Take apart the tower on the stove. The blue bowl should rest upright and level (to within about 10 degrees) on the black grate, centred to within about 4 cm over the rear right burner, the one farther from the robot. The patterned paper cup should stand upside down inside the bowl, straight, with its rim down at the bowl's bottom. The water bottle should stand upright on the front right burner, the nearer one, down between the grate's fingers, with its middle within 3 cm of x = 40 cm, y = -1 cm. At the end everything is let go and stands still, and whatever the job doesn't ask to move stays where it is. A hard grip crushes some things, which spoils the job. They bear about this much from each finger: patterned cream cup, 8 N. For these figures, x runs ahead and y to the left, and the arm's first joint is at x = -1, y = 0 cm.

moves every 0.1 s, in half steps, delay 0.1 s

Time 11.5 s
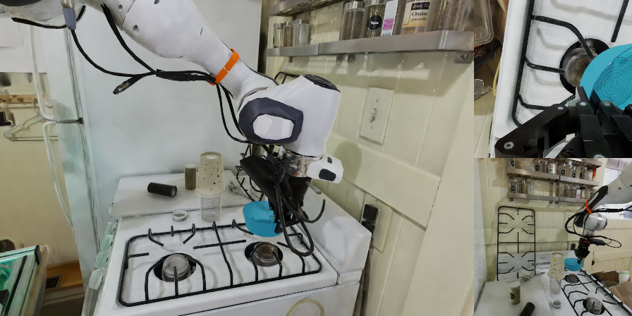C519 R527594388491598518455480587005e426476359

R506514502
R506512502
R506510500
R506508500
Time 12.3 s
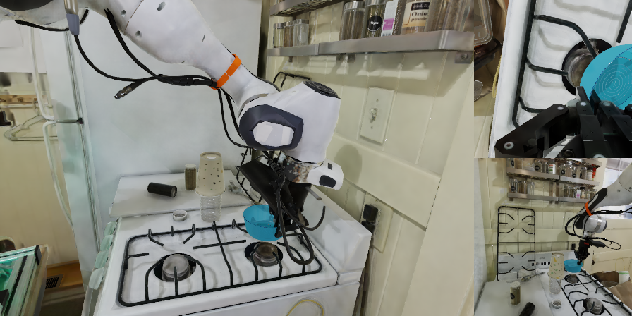C519 R527596388491598518455479587005e428477359

R504498502
hold
hold
hold
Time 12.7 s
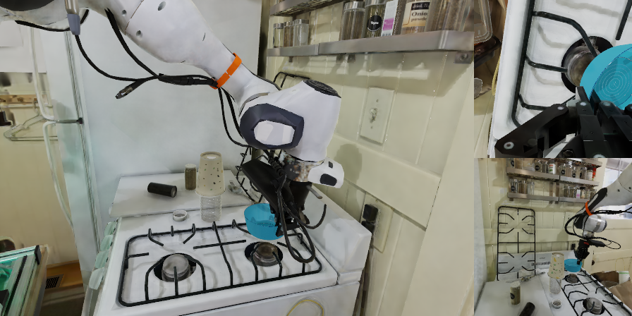C519 R528596388491598519455479587005e428477359

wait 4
R500504498
R500510500
R500512500
R500516500
R502518502
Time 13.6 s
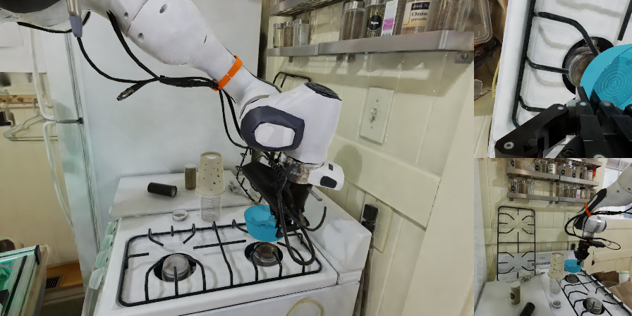C519 R528597388491598518455479587005e428478359

R504516502
R504514502
R506512502
R506512502
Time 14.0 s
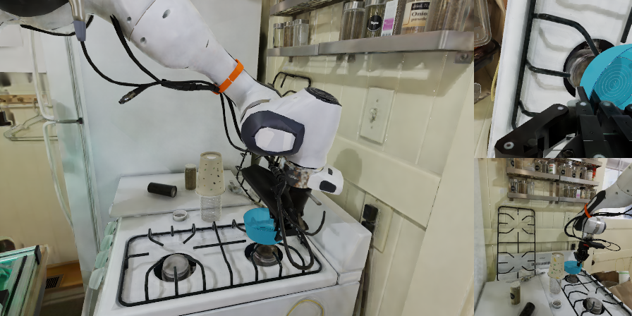C519 R527599388490598518456479587005e429479360

R506512502
R506508502
R504506502
R504504502502500496525
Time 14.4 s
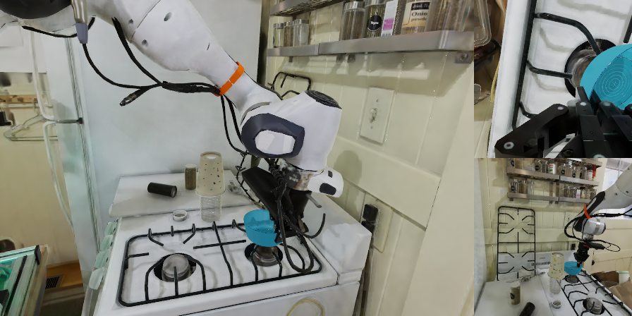C519 R528600388490598518456479587005e430479360

R504504502502500496525
R504504502502498498524
R500504502500498498515
R498502500500500500505
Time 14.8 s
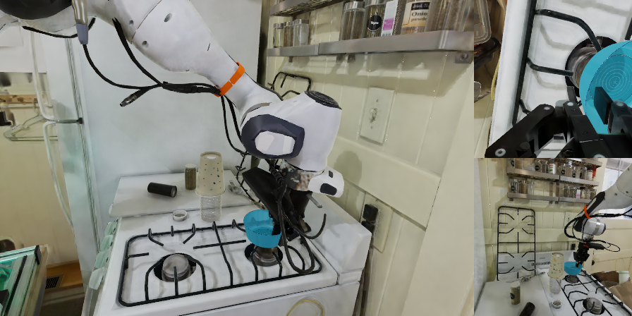C519 R528600388491598519455479587028e430479360

hold
hold
R500482496500500500540
R502466494500500500540
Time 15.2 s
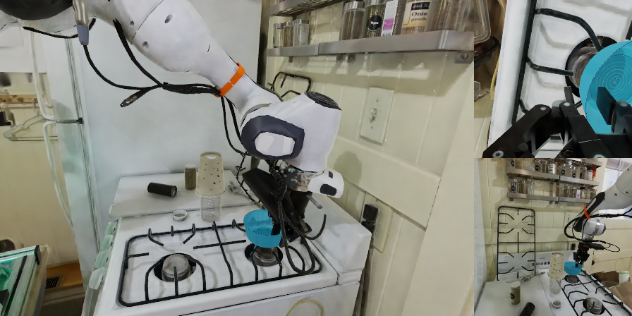C519 R528601388491598519455479587031e430479360

R499428492498500498540
R495392492496500498538
R482358499492500499528
R466338504486500501519
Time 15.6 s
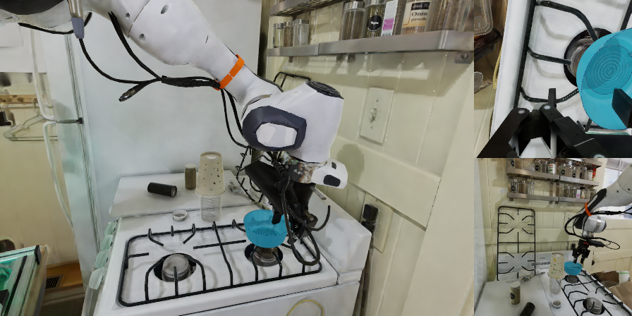C519 R531594389493598520454480587065e428477359

R449334517482502499510
R436338528480502499500
R417360546478504499500
R403380555478504499500
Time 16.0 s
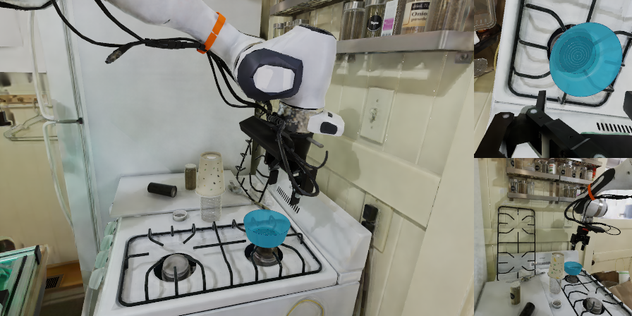C519 R527571394496599515453485587080e418470357

R399416555480504499500
R399446549482506501500
R401468543484506501500
R423484519488506503500
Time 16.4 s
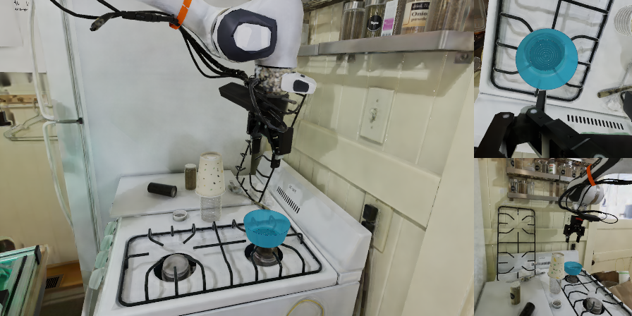C519 R516557406499600509452491587080e408464357

R425492519488506503500
R423496523488506501500
R418498534488504501500
R430496527490504499500
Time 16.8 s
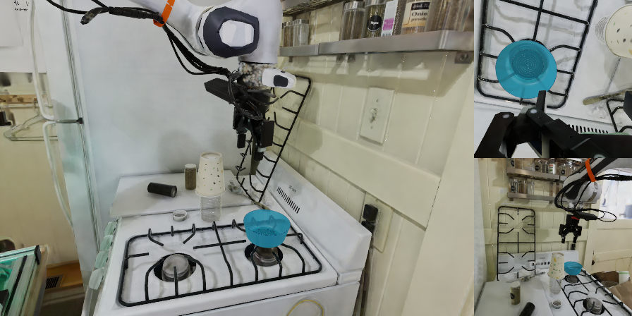C519 R508557413498600507453493588080e404463357

R430496531490504499500
R430498531490506497500
R430500535490506497500
R440500526490506495500
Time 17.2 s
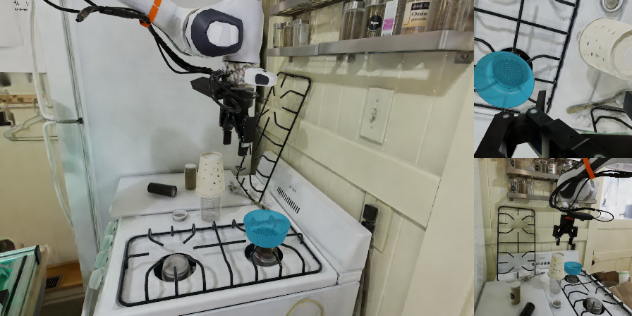C519 R498557422497600505452494588080e400462357

R447498522492504495500
R455498513492504495500
R460498509492506495500
R466498506492506495500
